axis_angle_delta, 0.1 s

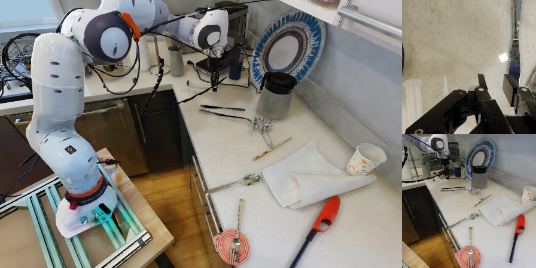R 677 53 88, 2 -2 -100, -80 -60 0, 27. Camera 38 -571 658, 46 53 -71, 75 -66 0

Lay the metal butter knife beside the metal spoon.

position: 0.6 -3.2 -0.3; rotation: 0.41 0.32 0.86 2.9; gripper: 2.8
